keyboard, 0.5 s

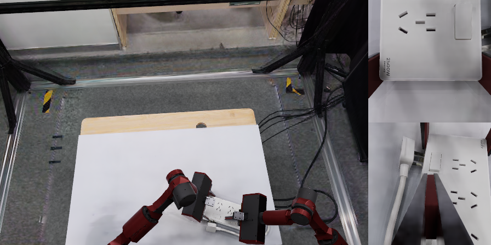R 157 1150 192, -63 77 11, 17 0 99, 0. L 83 1179 244, 41 90 -13, -31 1 -95, 85. Camera 1203, -1 89 46, 100 1 0

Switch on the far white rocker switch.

R> a32 f11 w10 e1 j1 L> x7
